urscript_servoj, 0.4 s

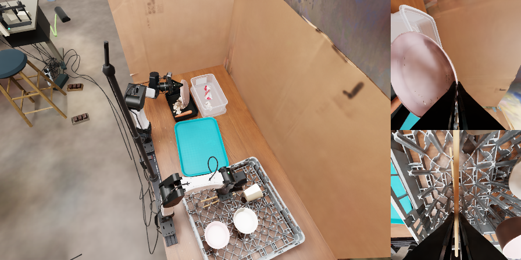R joints -1 99 80 -73 1 1, 315 -261 148, 1 -3 -100, -2 -100 3, 7. L joints 60 89 37 38 64 -69, 314 476 224, 99 -11 -10, 8 -15 99, 3. Camera 91 -505 1277, 16 50 -85, 95 -31 0
servoj([-0.0134, 1.7285, 1.4008, -1.2683, 0.0188, 0.0107]) # right
rq_move(236) # right
servoj([1.0414, 1.5534, 0.6417, 0.6600, 1.1254, -1.2050]) # left
rq_move(246) # left

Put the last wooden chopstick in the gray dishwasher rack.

servoj([-0.0333, 1.7042, 1.3211, -1.1804, -0.0157, -0.0949]) # right
rq_move(255) # right
servoj([1.0409, 1.5736, 0.6039, 0.6742, 1.1360, -1.2928]) # left
rq_move(255) # left
